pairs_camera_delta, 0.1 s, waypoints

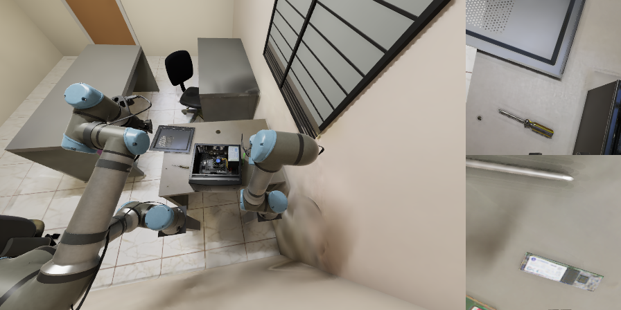R 209 -24 1148, 20 23 95, -68 -67 31, 1. L -430 -118 692, 0 14 99, 95 -30 4, 22. Camera 1075, 6 -50 -87

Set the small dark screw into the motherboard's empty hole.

R: position x=-9 y=-19 z=-13 rotation rx=-0.5 ry=-0.9 rz=+0.4 grip=-1 | L: position x=+8 y=-2 z=+4 rotation rx=-1.3 ry=+1.7 rz=-3.2 grip=+1
